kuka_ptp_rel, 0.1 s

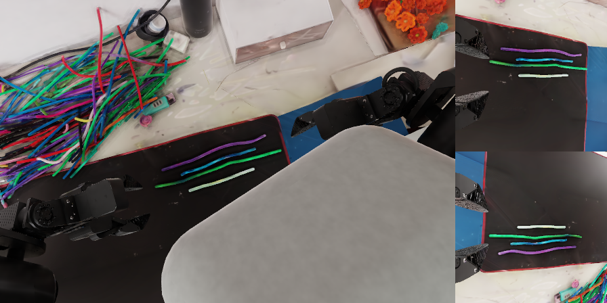R joints 17 -57 15 -147 9 45 64, 228 -143 107, 0 51 -86, 100 1 1, 49. L joints 32 59 1 -143 -7 37 -64, 227 187 99, -1 -50 -87, -100 2 0, 49. Camera 151 35 868, 15 -5 -99, -32 -95 0

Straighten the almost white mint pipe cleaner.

R: PTP_REL {A1 -0.07, A2 0.08, A3 0.09, A4 -0.06, A5 0.11, A6 0.00, A7 0.05}
R: GRIP(49.6)
L: PTP_REL {A1 -0.20, A2 -0.01, A3 -0.24, A4 -0.22, A5 -0.07, A6 0.24, A7 -0.03}
L: GRIP(50.3)
